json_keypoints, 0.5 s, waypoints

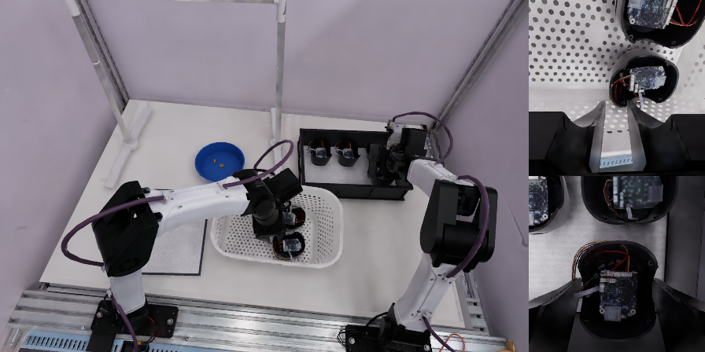R 481 -333 66, 67 4 -74, 7 -100 1, 68. L 221 -12 92, 24 -17 -96, 14 -97 20, 22. Camera -128 1 874, 56 3 -83, 9 -100 3
{"right": {"points": [401.3, -337.1, 155.0, 478.4, -289.2, 65.1, 484.2, -376.5, 66.1]}, "left": {"points": [192.6, 7.9, 206.8, 223.8, -32.2, 96.1, 217.9, 8.2, 87.6]}}

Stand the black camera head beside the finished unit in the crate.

{"right": {"points": [404.3, -338.9, 135.4, 478.4, -296.4, 43.2, 483.5, -371.1, 43.2]}, "left": {"points": [189.1, 7.0, 200.8, 217.7, -30.9, 88.7, 212.0, 8.7, 81.3]}}
